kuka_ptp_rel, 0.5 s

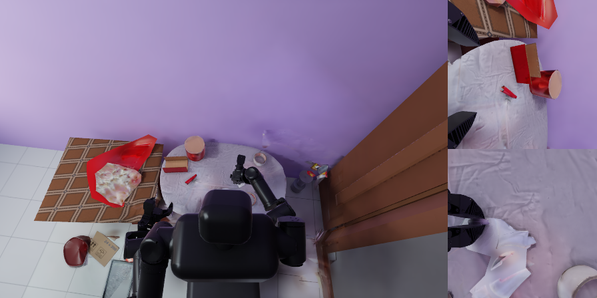R joints -27 -9 31 -69 -86 52 -67, 442 -95 17, 17 -4 -99, -19 -98 0, 9. L joints 52 9 27 -134 9 23 -30, 270 332 167, 79 -22 -57, -27 -96 0, 94. Camera -89 12 1426, 48 -1 -88, 0 -100 1

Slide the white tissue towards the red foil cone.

R: PTP_REL {A1 -2.53, A2 4.04, A3 7.38, A4 3.61, A5 -2.48, A6 -8.33, A7 -1.72}
R: GRIP(0.0)
